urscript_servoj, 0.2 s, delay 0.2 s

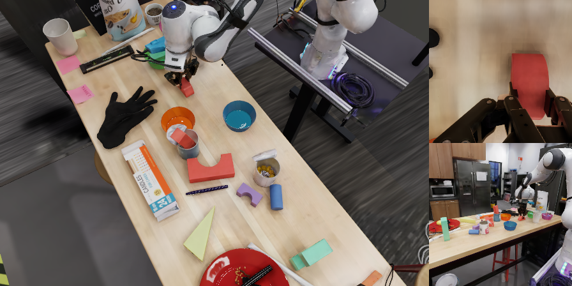R joints -13 18 -12 -120 6 139 -113, 525 -252 32, 1 0 -100, -99 13 -1, 30. Camera 934 366 976, -31 -33 -89, -74 68 0
servoj([-0.2319, 0.3069, -0.2177, -2.1026, 0.1068, 2.4229, -1.9721])
rq_move(167)

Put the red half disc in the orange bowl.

servoj([-0.1794, 0.2040, -0.2113, -2.0070, 0.0574, 2.2179, -1.7137])
rq_move(255)
